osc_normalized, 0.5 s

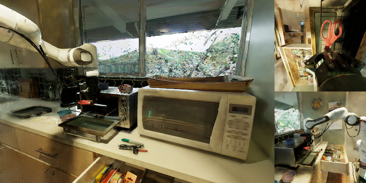R 642 56 206, -1 1 -100, 99 12 -1, 20. Camera 125 -546 410, 86 48 -17, 48 -88 0

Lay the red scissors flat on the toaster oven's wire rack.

[0.005, 0.137, -0.070, 0.001, -0.007, 0.002, 1.00]
